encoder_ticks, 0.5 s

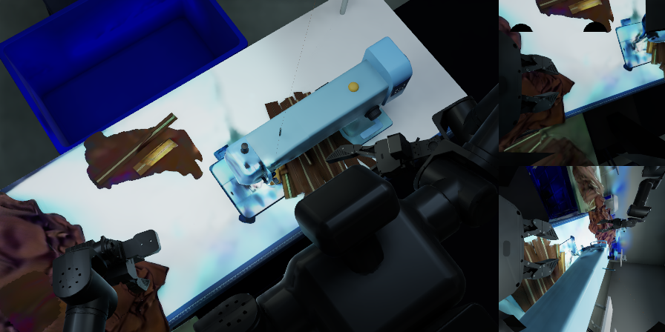R joints 31 -114 45 -136 -36 -38 -17, 229 -166 112, 43 75 -50, 87 -50 0, 54. L joints -54 94 -70 -124 6 12 -70, 294 345 71, -5 -17 -98, -95 30 -1, 48. Camera -49 268 1531, 27 -18 -95, -56 -83 0
2405,747,2557,499,1636,1616,1853,54,1437,3118,1253,632,2111,2182,1255,48

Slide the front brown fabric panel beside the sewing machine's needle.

2405,747,2557,499,1636,1616,1853,55,1440,3120,1247,630,2110,2199,1263,6
